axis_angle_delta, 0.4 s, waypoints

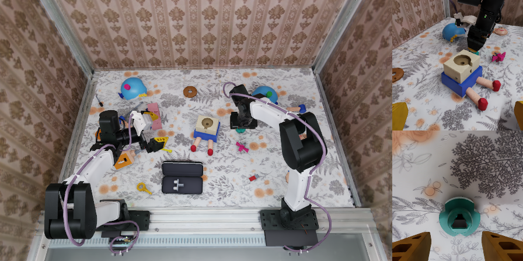R 382 -163 48, 24 -1 -97, -1 -100 1, 44. L 296 158 184, 42 -86 -27, -90 -44 -1, 93. Camera -154 6 958, 49 2 -87, 0 -100 -3

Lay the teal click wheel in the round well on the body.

right position: 0.6 -0.5 -1.8; rotation: 0.26 -0.87 -0.41 1.2; gripper: 4.4
